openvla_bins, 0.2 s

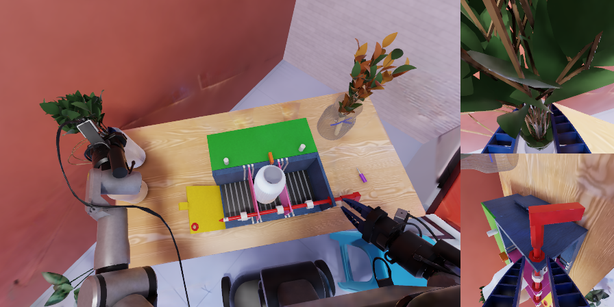R 367 167 702, -41 -42 81, 14 85 51, 31. L -440 -72 769, -48 -54 69, 83 -53 16, 36. Camera 895, -5 -37 -93

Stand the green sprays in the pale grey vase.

128 128 128 128 128 128 80 127 128 128 128 128 128 187
